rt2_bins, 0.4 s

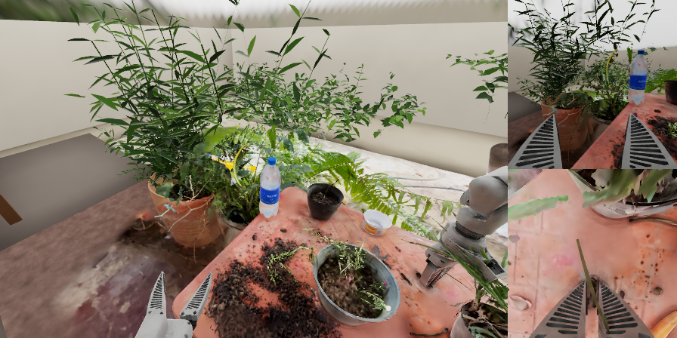R 414 -542 15, 0 -1 -100, -26 97 -1, 18. L 358 209 136, 99 0 -14, 0 -100 0, 119. Base. Camera 50 24 685, 84 0 -54, 0 -100 0

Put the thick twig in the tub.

0 130 132 129 131 128 127 242 128 128 128 128 128 128 2 128 128 128
